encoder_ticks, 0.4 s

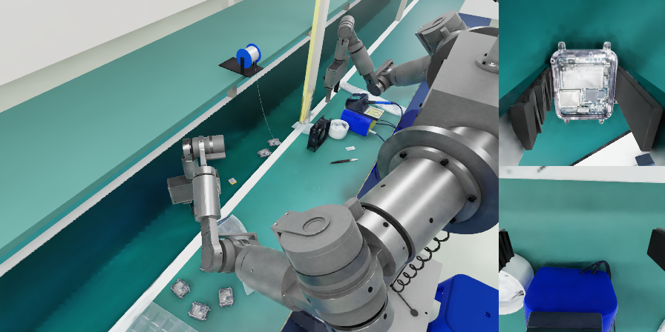R joints 130 -47 -86 -102 37 144 15, 406 -532 115, -1 -1 -100, 2 -100 1, 96. L joints 40 81 -52 -68 -30 110 -7, 547 288 12, 0 -1 -100, -65 -76 1, 39. Camera 23 741 904, 39 -59 -71, -83 -56 0
3525,1515,1066,889,2475,3686,2215,96,2501,2967,1462,1278,1702,3303,1968,39

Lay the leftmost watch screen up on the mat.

3525,1515,1066,889,2475,3686,2215,96,2492,2968,1458,1268,1699,3321,1965,0
